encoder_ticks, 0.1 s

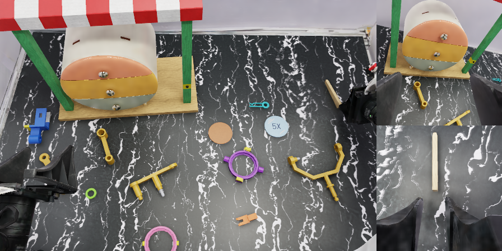R joints -23 111 61 9 -29 -20, 468 -426 55, 81 19 -55, 22 -98 0, 31. L joints -20 11 33 -17 -18 -17, 206 274 299, 100 -2 9, -5 -95 32, 89. Camera -7 10 853, 44 1 -90, 3 -100 0
1788,3307,2747,2154,1717,1817,31,1822,2178,2423,1854,1841,1854,89

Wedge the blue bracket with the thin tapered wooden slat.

1786,3307,2763,2137,1699,1805,30,1822,2178,2423,1854,1841,1854,89
